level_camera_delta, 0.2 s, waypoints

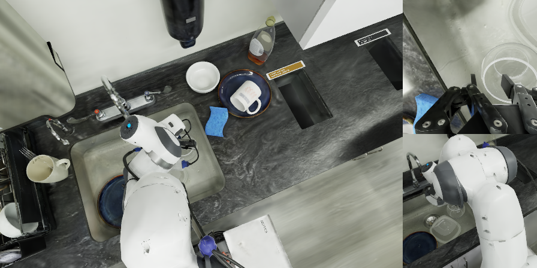R -54 898 210, 42 91 5, -90 41 12, 45. Camera 884, 0 96 28, 100 0 0

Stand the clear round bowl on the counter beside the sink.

R503504505501500498501
